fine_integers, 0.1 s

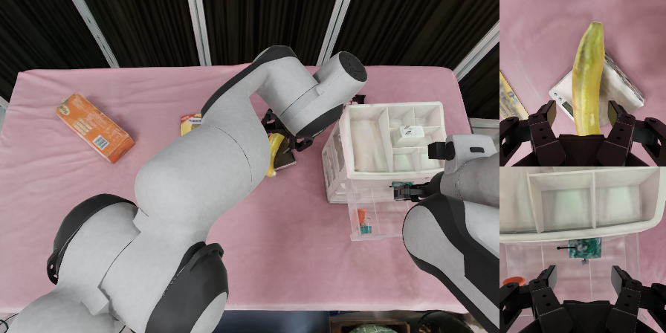R 426 -384 197, 21 1 -98, -3 -100 -1, 64. L 616 -103 66, -1 37 -93, -40 -85 -33, 62. Camera 234 -35 849, 37 0 -93, 0 -100 0
42647,-38367,19729,-31121,483,-3340,6393,61618,-10257,6613,-27153,5697,1221,6201

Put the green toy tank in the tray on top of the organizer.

43732,-38539,16355,-31239,461,-3260,6400,59854,-9975,11649,-27428,5274,1152,6196
